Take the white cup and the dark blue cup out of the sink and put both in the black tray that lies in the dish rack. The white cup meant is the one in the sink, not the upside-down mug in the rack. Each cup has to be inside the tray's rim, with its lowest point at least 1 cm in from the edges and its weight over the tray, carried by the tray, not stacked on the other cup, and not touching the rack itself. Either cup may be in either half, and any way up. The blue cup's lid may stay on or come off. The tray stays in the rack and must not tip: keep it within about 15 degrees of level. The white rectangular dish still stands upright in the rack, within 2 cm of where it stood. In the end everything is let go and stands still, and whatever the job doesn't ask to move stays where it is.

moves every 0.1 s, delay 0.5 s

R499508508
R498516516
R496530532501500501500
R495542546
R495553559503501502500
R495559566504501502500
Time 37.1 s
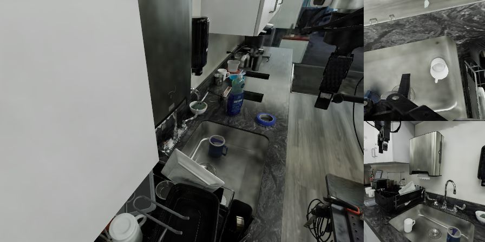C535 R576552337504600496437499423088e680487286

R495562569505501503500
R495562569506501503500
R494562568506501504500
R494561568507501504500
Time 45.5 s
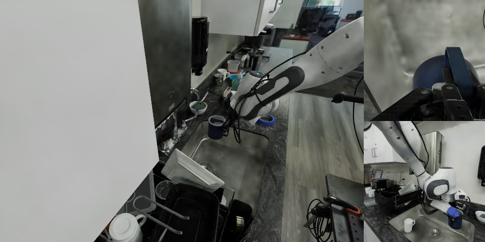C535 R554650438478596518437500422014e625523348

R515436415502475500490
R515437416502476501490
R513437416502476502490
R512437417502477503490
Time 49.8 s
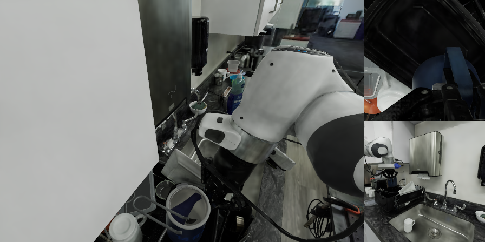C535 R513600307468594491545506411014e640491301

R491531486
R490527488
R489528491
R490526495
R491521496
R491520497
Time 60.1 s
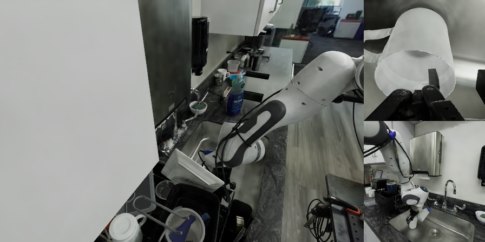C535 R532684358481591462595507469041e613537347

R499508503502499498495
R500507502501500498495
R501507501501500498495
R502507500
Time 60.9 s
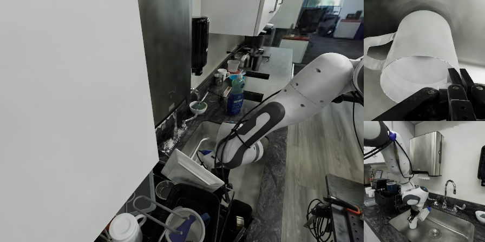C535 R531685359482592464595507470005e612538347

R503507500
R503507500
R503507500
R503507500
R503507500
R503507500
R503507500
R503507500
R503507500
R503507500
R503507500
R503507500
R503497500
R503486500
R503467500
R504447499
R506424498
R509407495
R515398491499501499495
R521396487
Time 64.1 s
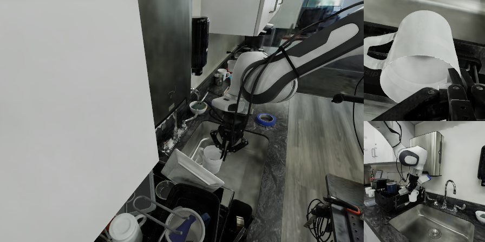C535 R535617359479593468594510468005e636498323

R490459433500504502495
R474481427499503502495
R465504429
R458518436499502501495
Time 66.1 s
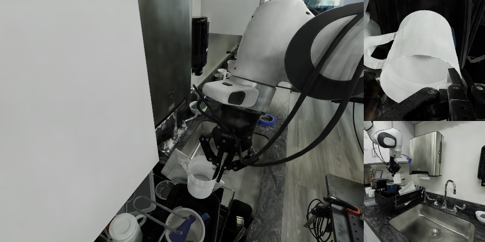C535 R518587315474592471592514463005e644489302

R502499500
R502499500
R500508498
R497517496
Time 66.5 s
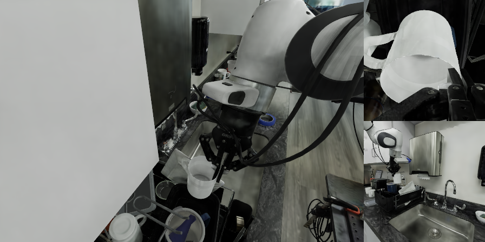C535 R518587315474592471592514463005e644489302

R495530494500501500495
R492540493
R491545493
R491546494
R491542496499501499495
R492539497
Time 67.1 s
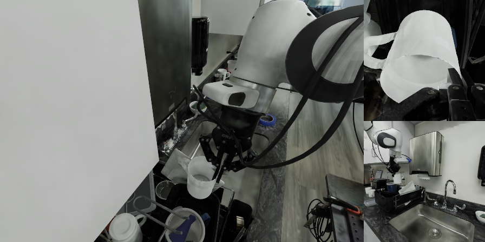C535 R518588315474592472592515463005e644489302

R494528498
R495525498
R496523499
R497519499
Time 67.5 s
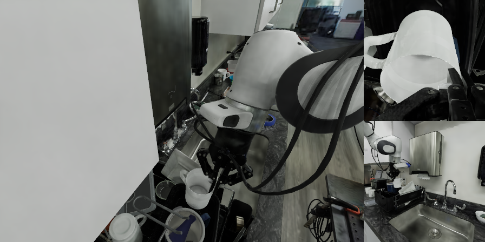C535 R517599313473592472591515462005e640491305

R497520498
R498519498
R498519498
R498516499
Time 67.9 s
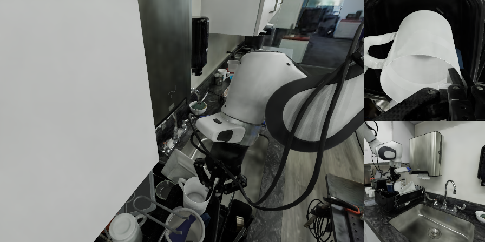C535 R515606313474592472591514461005e636493308

R498515499
R499515499
R499514499
R499514499
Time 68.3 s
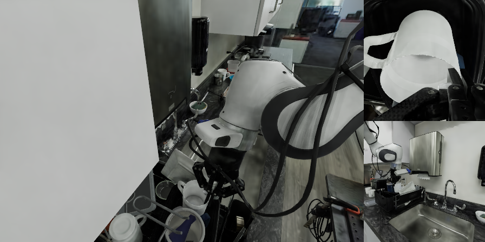C535 R515610313473592472591514461005e634494310

R499514500
R499513500
R499511500
R500510499
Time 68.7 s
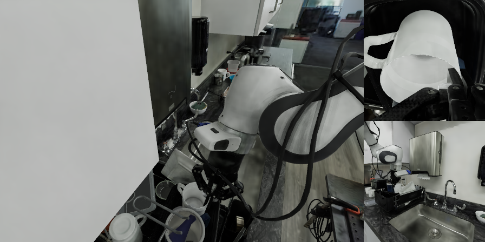C535 R514612313473592472591514461005e633495311

R500509499
R500508499
R500508500
R500508500
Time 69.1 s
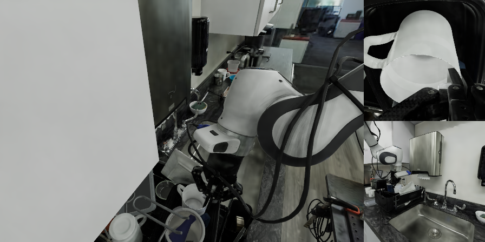C535 R514614313473592472591514461005e632496311

R500506500
R500503500
hold
hold
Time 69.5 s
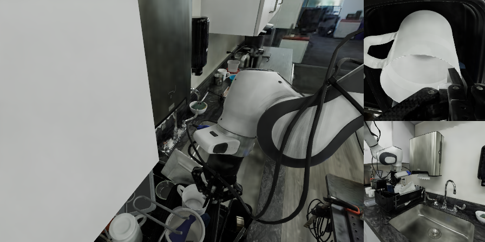C535 R514614313474592472591514461005e632496312

hold
R500500501500499500531
R500500501500499501531
R500500500500499500529
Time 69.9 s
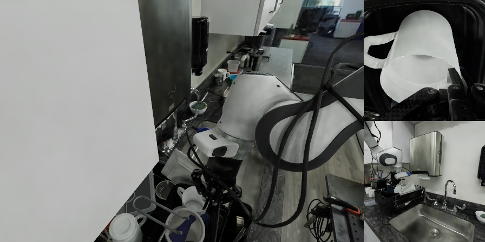C535 R514616313474592472591514461005e631496312

R500500500500500500520
R500499499499500500512
hold
hold
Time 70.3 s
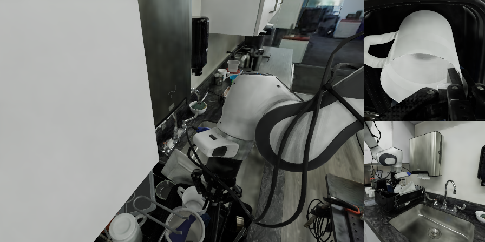C535 R514616313474592472591514461011e631496312

hold
hold
hold
hold
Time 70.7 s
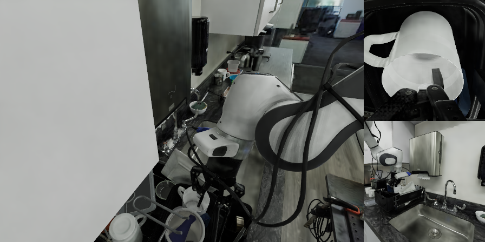C535 R514616313474592472591514462036e631496312

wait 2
R502491502
R504483504
R509468508
R514454511
R522442511501500500516
R528435509501500500516
R532439505501500500540
R534446502501500500532
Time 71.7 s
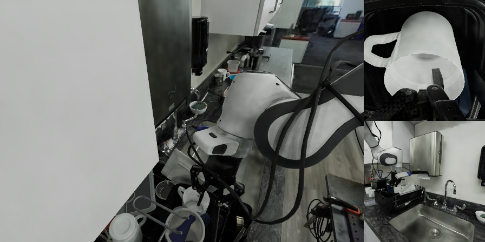C535 R514615314474592471591514461036e632496311

R532459500502501500534
R530471499502501499526
R524484500502501499517
R518493500501501499509
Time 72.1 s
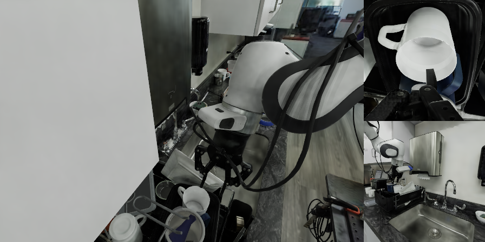C535 R518600318474592470591514462050e639492307

R513498501
R511501502
R510501502
R509500502
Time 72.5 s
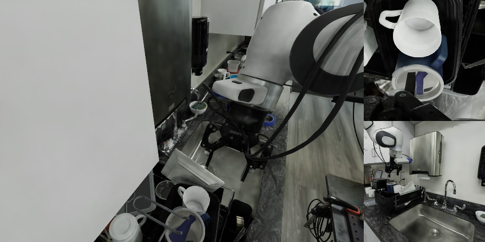C535 R524587318473592471591515462084e647488299

R508499501
R505498500
R503498500
R501499500
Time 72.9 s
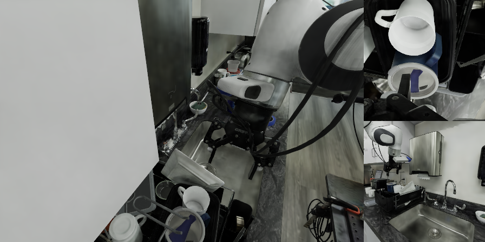C535 R525586318474592471591514462089e649488297

R500500500
hold
hold
hold
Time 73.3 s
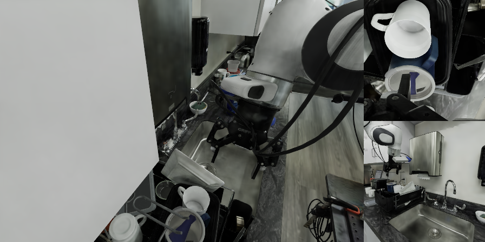C535 R527586318474592471591514461089e650487297

hold
hold
hold
hold
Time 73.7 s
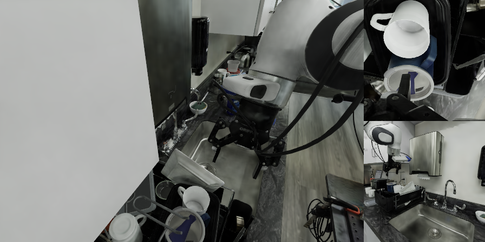C535 R528586318474592472591514461089e651487296

hold
hold
hold
hold
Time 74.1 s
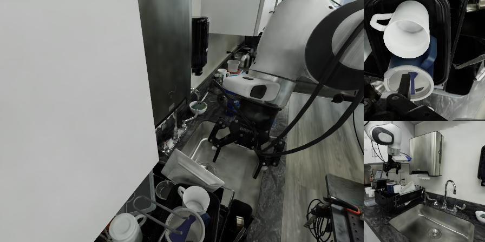C535 R528586318474592472591514461089e651487296

hold
hold
hold
hold
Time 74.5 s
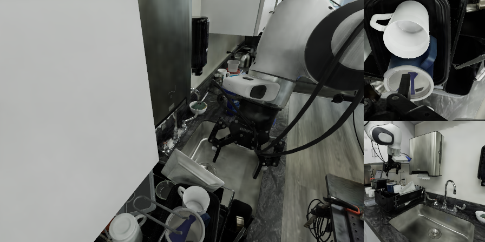C535 R528586318474592472591514461089e651487296

done
